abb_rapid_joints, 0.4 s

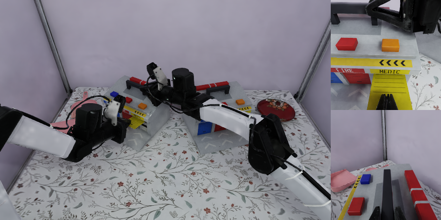R joints 41 165 152 4 -16 -2, 537 138 174, 53 83 -13, 84 -54 0, 14. L joints -25 99 38 37 5 2, 405 191 117, 79 -48 -38, -51 -86 1, 0. Camera -173 39 657, 77 2 -64, 2 -100 -1
T_ROB_R: MoveAbsJ [41.0,164.6,152.1,3.9,-16.1,-1.6], vmax, fine, tool0;
T_ROB_R: g_MoveTo 14.1;
T_ROB_L: MoveAbsJ [-24.8,98.6,38.3,37.3,5.3,1.6], vmax, fine, tool0;
T_ROB_L: g_MoveTo 0.0;

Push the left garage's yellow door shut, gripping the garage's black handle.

T_ROB_R: g_MoveTo 0.0;
T_ROB_L: MoveAbsJ [-25.7,98.4,39.8,35.8,4.9,2.2], vmax, fine, tool0;
